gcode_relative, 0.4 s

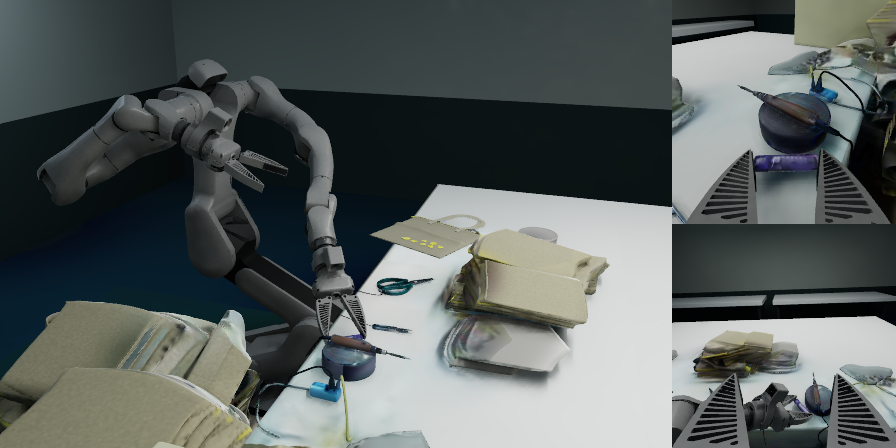R 352 -334 385, 93 0 -38, -1 -100 -3, 119. L 558 -391 30, 46 -68 -56, -83 -56 0, 84. Camera 997 -1668 808, -32 88 -34, 94 34 0

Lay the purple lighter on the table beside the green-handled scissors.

T2 G91 G1 X9.4 Y79.0 Z51.7 A0.0 B-0.3 C6.7 S76.4
